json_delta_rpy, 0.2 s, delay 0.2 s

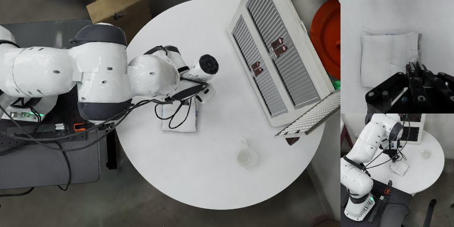R 503 -15 78, -25 -13 -96, 11 98 -16, 9. Camera 434 -242 1454, 1 12 -99, 99 -10 0

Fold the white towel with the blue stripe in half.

{"arm": {"position": {"x": 0.0, "y": -16.5, "z": 5.8}, "rotation": {"roll": 8.6, "pitch": -0.8, "yaw": -0.4}, "grip": 0.01}}
